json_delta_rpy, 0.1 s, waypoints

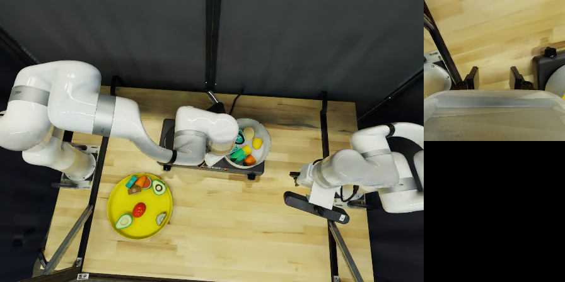R -45 -303 201, 0 0 -100, 26 96 0, 46. L 26 -4 204, 2 3 -100, -66 75 1, 53. Camera -204 3 1084, 31 1 -95, 7 -100 1

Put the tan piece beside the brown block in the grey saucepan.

{"right": {"position": {"x": 0.1, "y": 0.8, "z": 0.8}, "rotation": {"roll": -0.1, "pitch": 0.0, "yaw": 0.4}, "grip": 0.52}, "left": {"position": {"x": 60.1, "y": -45.4, "z": -0.3}, "rotation": {"roll": -0.9, "pitch": 0.7, "yaw": 15.8}, "grip": 0.48}}
